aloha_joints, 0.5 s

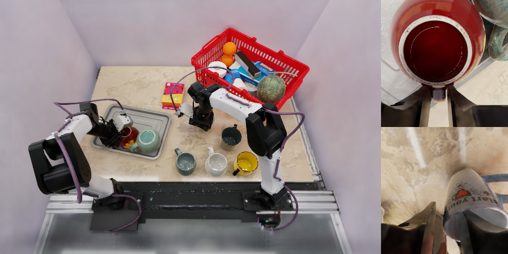R joints 37 121 96 -58 -6 -43, 328 -63 63, 3 15 -99, 98 -18 0, 30. L joints 18 87 49 -43 23 71, 257 351 48, 23 -33 -91, -81 -58 0, 21. Camera -108 11 855, 48 0 -88, 0 -100 0
[0.317, 1.521, 0.855, -0.759, 0.395, 1.231, 0.24, 0.646, 2.107, 1.680, -1.011, -0.107, -0.746, 0.35]

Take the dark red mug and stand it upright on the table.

[0.342, 1.317, 0.856, -0.788, 0.454, 1.081, 0.00, 0.604, 1.961, 1.660, -1.034, -0.180, -0.730, 0.35]
